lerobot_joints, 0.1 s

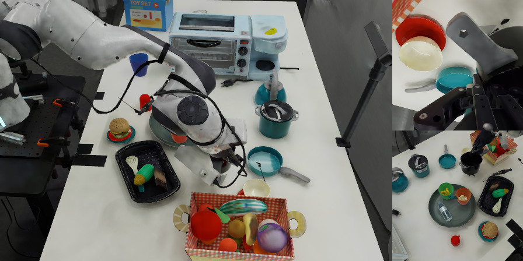R joints -36 56 16 -70 21 128 -85, 749 -242 119, 30 40 -87, -72 69 7, 8. Camera 666 -1040 975, -1 73 -68, 100 2 1
{"j1.pos": -36.1, "j2.pos": 56.0, "j3.pos": 16.4, "j4.pos": -69.6, "j5.pos": 21.2, "j6.pos": 128.5, "j7.pos": -85.1, "grip.pos": 9}

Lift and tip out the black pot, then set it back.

{"j1.pos": -36.9, "j2.pos": 66.1, "j3.pos": 18.5, "j4.pos": -57.2, "j5.pos": 20.5, "j6.pos": 125.6, "j7.pos": -94.2, "grip.pos": 0}
